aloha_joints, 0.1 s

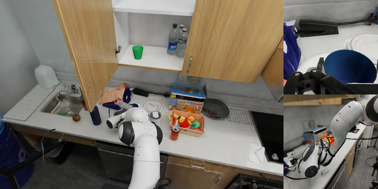R joints 9 63 24 -78 -129 122 -46, 815 257 78, 90 -30 -30, -31 -95 1, 88. Camera -143 -23 1122, 72 16 -67, 22 -98 0
[0.157, 1.108, 0.419, -1.359, -2.246, 2.130, -0.810, 1.00]

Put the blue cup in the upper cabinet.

[0.148, 1.121, 0.416, -1.339, -2.276, 2.175, -0.805, 1.00]
